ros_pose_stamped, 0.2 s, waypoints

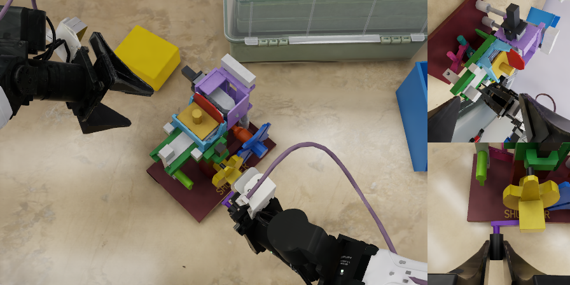R 185 -29 74, 61 64 -46, 72 -69 0, 16. L 332 139 198, 27 -72 -65, 33 -56 76, 76. Camera 1 1 849, 38 1 -93, 0 -100 -1
right_pose: {position: {x: 0.1855, y: -0.0292, z: 0.0740}, orientation: {x: -0.787, y: -0.336, z: -0.476, w: 0.205}}
right_gripper: {position: 0.0163}
left_pose: {position: {x: 0.3321, y: 0.1387, z: 0.1981}, orientation: {x: 0.882, y: 0.210, z: 0.051, w: 0.418}}
left_gripper: {position: 0.0759}

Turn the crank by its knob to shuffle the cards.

right_pose: {position: {x: 0.1863, y: -0.0288, z: 0.0894}, orientation: {x: -0.791, y: -0.324, z: -0.477, w: 0.204}}
right_gripper: {position: 0.0000}
left_pose: {position: {x: 0.3319, y: 0.1387, z: 0.1980}, orientation: {x: 0.882, y: 0.210, z: 0.051, w: 0.418}}
left_gripper: {position: 0.0762}
